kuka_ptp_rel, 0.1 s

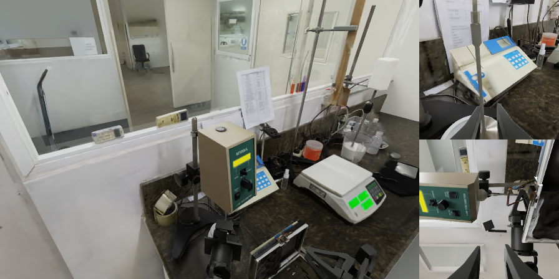R joints 26 -36 -4 131 -130 -25 -11, 439 -171 231, 70 71 0, -1 1 -100, 23. L joints -4 4 -24 -109 2 16 -13, 593 6 146, 98 -22 -4, -22 -98 -1, 16. Torso joints -192. Base. Camera 150 59 690, 88 0 -48, 0 -100 0

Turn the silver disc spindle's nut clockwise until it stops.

R: GRIP(23.6)
L: PTP_REL {A1 0.86, A2 2.42, A3 0.61, A4 -0.10, A5 2.14, A6 0.15, A7 4.46}
L: GRIP(16.3)
